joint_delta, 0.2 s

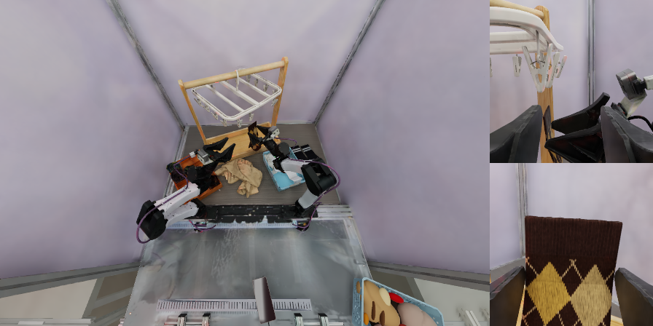R joints 29 94 45 75 -14 3, 390 -31 324, 63 64 43, 69 -72 6, 67. L joints -38 53 27 66 7 -5, 234 92 417, 53 -56 64, -73 -69 0, 43. Camera -188 4 950, 50 2 -86, -1 -100 -3

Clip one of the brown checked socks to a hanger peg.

R505496502529518491494 L500500500499500500499
